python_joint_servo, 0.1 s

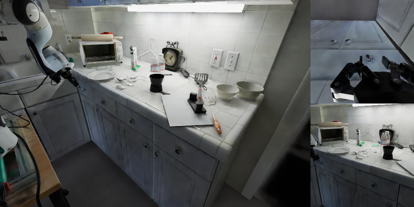R joints 33 45 12 -104 -64 155 96, 499 472 -97, 39 4 -92, -5 100 2, 63. Camera 133 -776 419, 62 60 -51, 70 -71 1
arm.servo_j([0.569, 0.792, 0.203, -1.816, -1.116, 2.706, 1.674])
arm.gripper.move(0.063)

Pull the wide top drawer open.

arm.servo_j([0.589, 0.800, 0.190, -1.791, -1.132, 2.681, 1.686])
